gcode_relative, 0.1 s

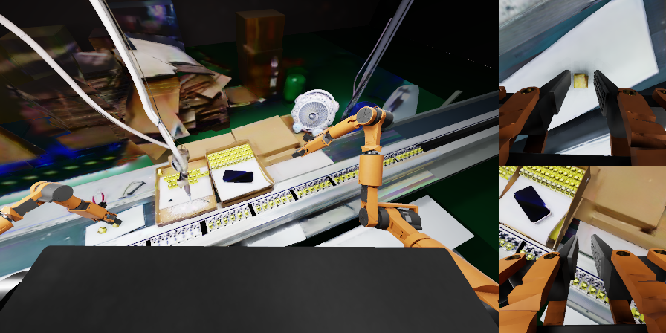R 584 -219 339, 32 38 -87, 76 -65 0, 18. L 343 640 111, 3 -9 -100, -6 -99 9, 33. Base. Camera 55 -2 921, 61 0 -79, 0 -100 1

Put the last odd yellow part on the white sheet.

T1 G91 G1 X0.0 Y0.0 Z0.0 A0.0 B0.0 C0.0 S18.6
T2 G91 G1 X0.0 Y1.6 Z8.3 A0.1 B0.3 C0.1 S38.7
